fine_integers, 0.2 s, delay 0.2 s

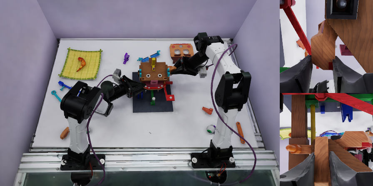R 411 -138 151, -2 53 -85, -100 -2 1, 16. L 343 22 119, 53 -85 -3, 4 -1 100, 27. Camera -164 54 954, 49 -2 -87, -2 -100 1
41072,-13814,15052,-19233,18986,5681,1584,34287,2245,11930,15432,4630,4066,2669

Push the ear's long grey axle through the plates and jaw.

41072,-12607,15071,-19253,19095,5584,0,34295,2249,11934,15430,4632,4072,0
